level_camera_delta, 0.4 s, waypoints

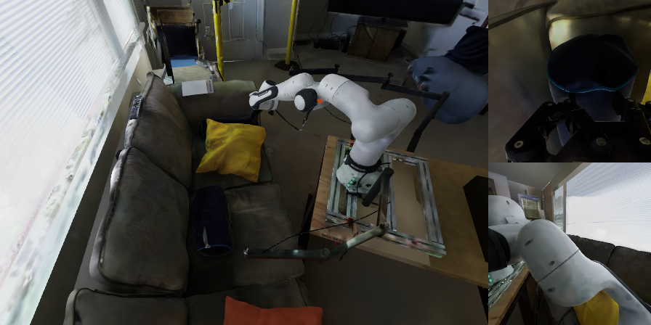R 56 1031 1327, -31 94 15, -3 14 -99, 50. Camera 1360, 0 75 67, 100 0 0

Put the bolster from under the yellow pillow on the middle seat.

R502514487497497500486
